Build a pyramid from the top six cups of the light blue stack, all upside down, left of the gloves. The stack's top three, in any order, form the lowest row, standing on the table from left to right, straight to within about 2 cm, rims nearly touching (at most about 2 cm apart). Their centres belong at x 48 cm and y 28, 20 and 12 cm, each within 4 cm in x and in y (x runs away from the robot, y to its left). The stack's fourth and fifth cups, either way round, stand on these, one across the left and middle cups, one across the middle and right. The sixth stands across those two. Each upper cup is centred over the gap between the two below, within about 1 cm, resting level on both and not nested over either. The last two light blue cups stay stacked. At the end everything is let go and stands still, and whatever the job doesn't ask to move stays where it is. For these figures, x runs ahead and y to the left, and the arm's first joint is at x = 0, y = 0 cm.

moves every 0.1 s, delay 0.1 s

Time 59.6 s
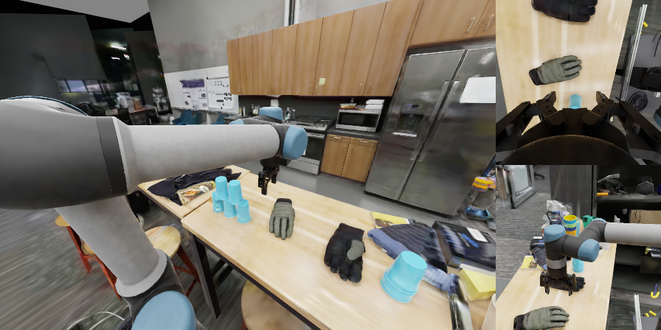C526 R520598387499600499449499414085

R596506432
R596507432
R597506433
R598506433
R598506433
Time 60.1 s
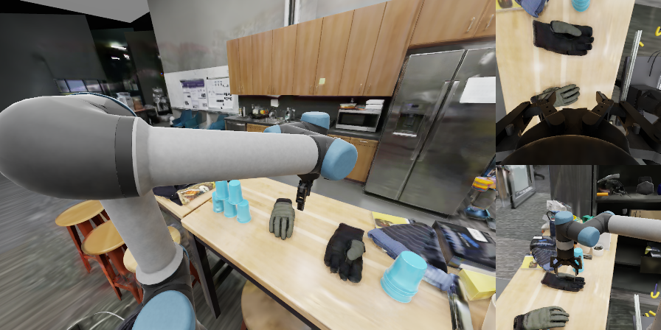C526 R548600368499600499449499414085

R598505432
R598505432
R598506432
R598507432
R596510433
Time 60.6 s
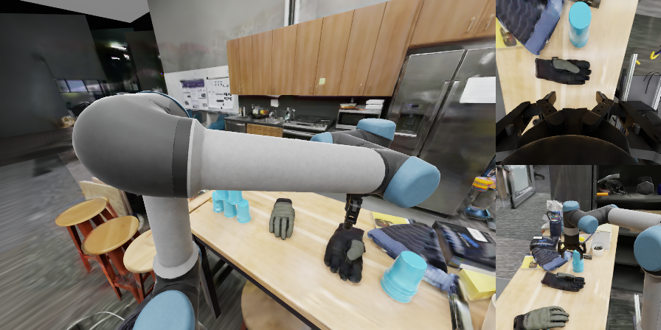C526 R577603348499600499449499414085

R593513435
R581518443
R570522451
R551522464
R535521475
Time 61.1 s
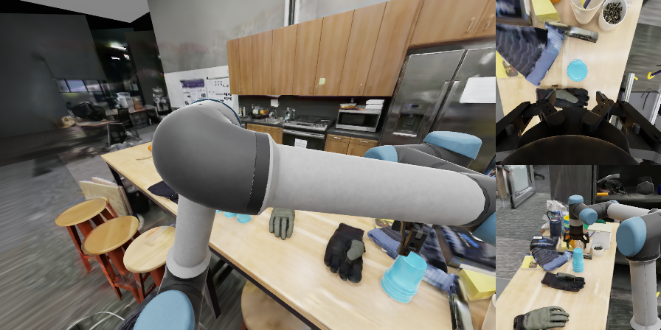C526 R603608331499600499449499414085

R522515485
R513509491
R508504494
R505501496
R504499497
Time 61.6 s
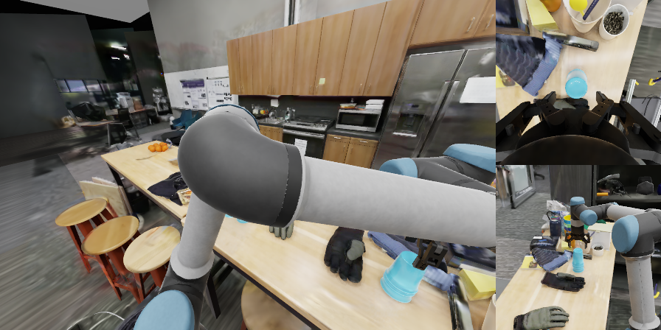C526 R609613327499600500449499414085

R503498498
R502498499
R501498499
hold
hold
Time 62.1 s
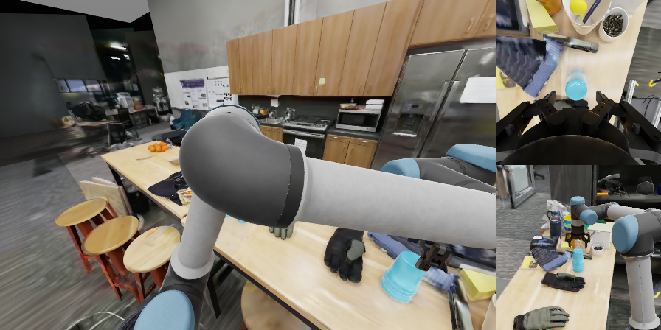C526 R610613326500600499449499414085

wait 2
R499506501
R500512500
R500524500
R500535500
R499537500
R499536500
